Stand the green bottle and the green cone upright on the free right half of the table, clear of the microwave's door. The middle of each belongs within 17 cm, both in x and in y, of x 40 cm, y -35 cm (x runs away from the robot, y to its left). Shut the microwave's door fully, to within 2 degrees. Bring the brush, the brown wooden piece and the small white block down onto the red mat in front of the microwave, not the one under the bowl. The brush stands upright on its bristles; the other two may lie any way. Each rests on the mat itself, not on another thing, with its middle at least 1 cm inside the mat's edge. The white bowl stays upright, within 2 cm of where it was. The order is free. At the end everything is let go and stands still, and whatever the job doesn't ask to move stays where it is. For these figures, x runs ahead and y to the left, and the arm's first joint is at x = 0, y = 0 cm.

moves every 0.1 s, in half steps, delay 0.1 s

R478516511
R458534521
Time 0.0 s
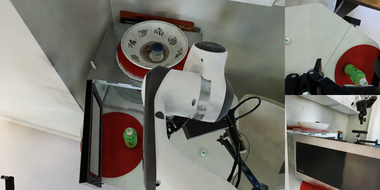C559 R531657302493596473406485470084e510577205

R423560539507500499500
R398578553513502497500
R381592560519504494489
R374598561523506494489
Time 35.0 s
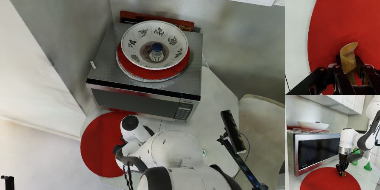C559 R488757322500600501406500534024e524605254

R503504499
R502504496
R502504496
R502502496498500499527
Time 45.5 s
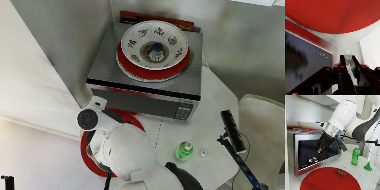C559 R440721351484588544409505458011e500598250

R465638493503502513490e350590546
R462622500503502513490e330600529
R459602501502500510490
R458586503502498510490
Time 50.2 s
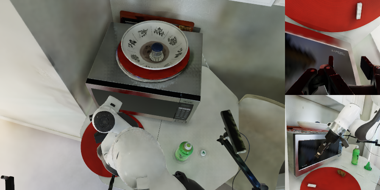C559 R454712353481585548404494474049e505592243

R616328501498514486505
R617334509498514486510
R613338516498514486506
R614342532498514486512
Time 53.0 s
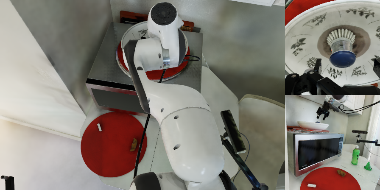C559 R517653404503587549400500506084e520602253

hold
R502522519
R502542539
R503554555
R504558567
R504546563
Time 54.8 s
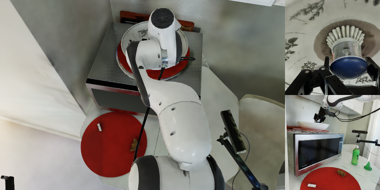C559 R518664415503587550400500506059e519614263

R498502499500500500460
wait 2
R497478489
R494456481
R481424454
R470394428500498500490
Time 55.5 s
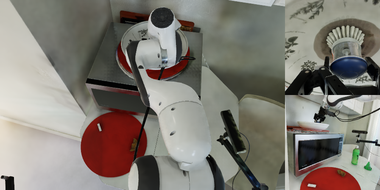C559 R518662415503586550400500506059e519612261

R448382392499496502490
R434386362496494503490
R425408335495494502490
R422432320494492499490
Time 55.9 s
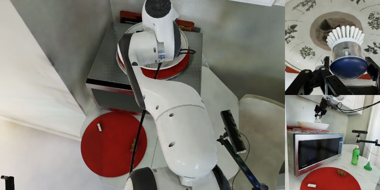C559 R509643405501585552400499503059e517600251

R421476308494492499490
R423510305495492497490
R432556310497492496490
R441590317500492496490
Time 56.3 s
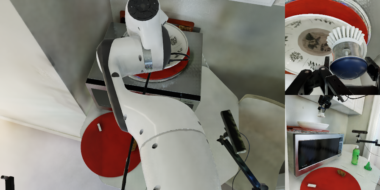C559 R494638383496587550400497496059e511586233

R456618329501494494490
R466634339501494494490
R473646356504494493490
R475650370505494494490
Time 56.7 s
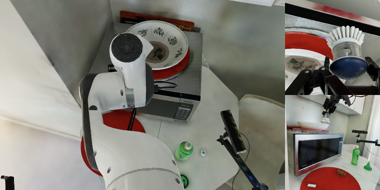C559 R484654364493587548401498489059e504580218

R475656388505494496490
R472660402505494496490
R472662423504494497490
R470664440504494497490
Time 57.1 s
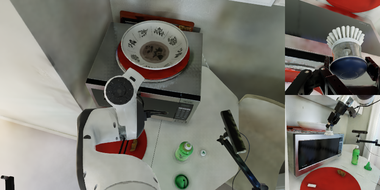C559 R477677351491587548401499483059e502579216

R469664464504496500490
R475624478
R472628490503498506490
R468638497503496508490
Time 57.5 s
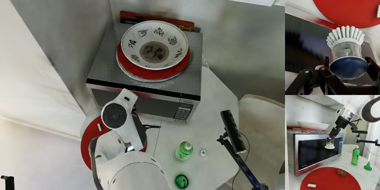C559 R474696347493587548402503479059e505582224

R459656501501496507490
R453666503500496509490e436574624
R452660507500496509490e392584618
R458612508500498509490e397566582
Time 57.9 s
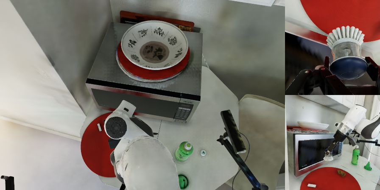C559 R471718347491587548403503476059e504589239

R462596508503498508490e386566565
R465588507503498508490
R473578504503500508490
R481572502502504510490e420564537
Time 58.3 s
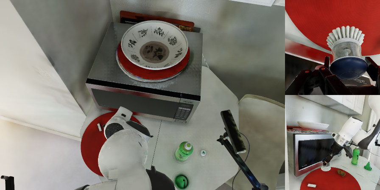C559 R467734348491587548404504473059e489599249

R488558501501506512490
R491546500501506512490
R494536499501506512490
R495528497501508512490
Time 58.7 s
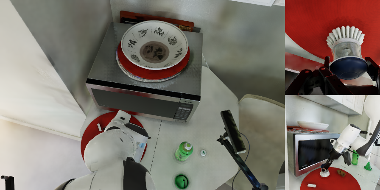C559 R465744349491587548404506471059e479607254

R495516493500508513490
R496508491500508513490
R497508487498508512490
R498508486498508512490
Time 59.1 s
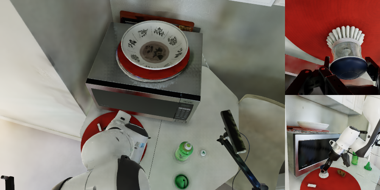C559 R465745350490587549404505471059e477610255

R498508486498508512490
R498508486498508512490
R499508484497508510490
R499506484499506506490
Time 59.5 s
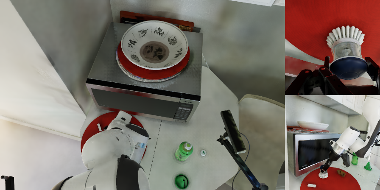C559 R465745350489586549404503473059e477610256

R499506484
R499506484e504496497
R500504487498500499525
R500504487496498498525
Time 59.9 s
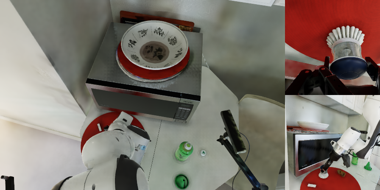C559 R465745350487586550403499477059e477611256

R498504486496496498525
R501498494497496496519e505494498
R505466498500496496511e515470483
R507438495
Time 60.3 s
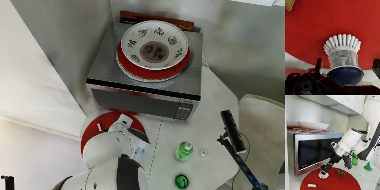C559 R464747347486587548403499475084e478609255

R512406486
R513382471
R512368455
R509364444
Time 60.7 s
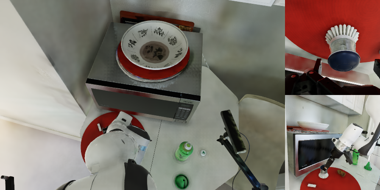C559 R465738346487586548404500473084e482603251

R509366435
R511370431
R513406444
R517440459
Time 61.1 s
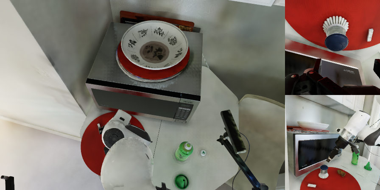C559 R464719339486586548403499474084e496590239

R514470473
R507488486
R505494494
R504494500
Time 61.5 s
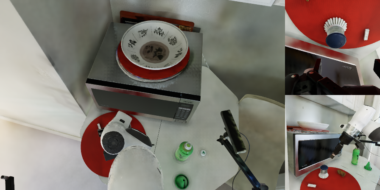C559 R465716335487587548403500474084e500586233

R504492502
R504492502
R502494501
hold
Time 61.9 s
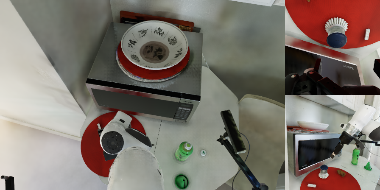C559 R466715335487587548403500474084e500585232

hold
hold
hold
hold
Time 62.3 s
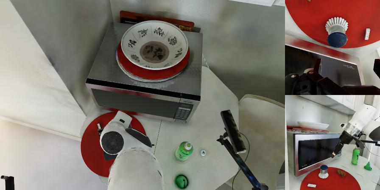C559 R466715335488587548403500475084e500585232

hold
hold
hold
hold
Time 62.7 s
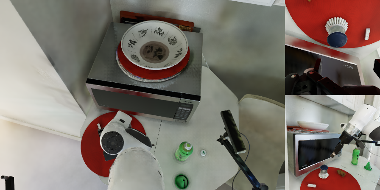C559 R466715335488587548403500475084e500585232

hold
hold
hold
hold
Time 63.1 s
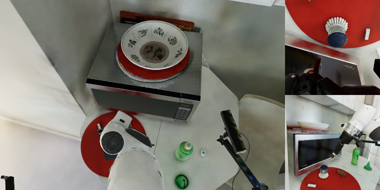C559 R466715335488587548403500475084e500585232

hold
hold
hold
hold
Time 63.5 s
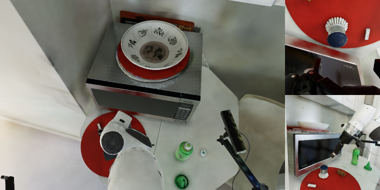C559 R466715335488587548403500475084e500585232

done
